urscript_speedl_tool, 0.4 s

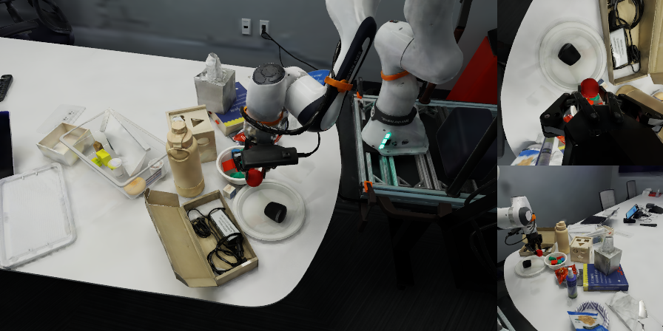R 16 737 624, -8 100 1, -98 -8 -18, 47. Camera 857, 0 74 67, 100 0 0

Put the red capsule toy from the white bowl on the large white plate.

speedl(in_tool([0.023, -0.017, 0.088, 0.06, 0.03, -0.01]), a=5)
rq_move(126)
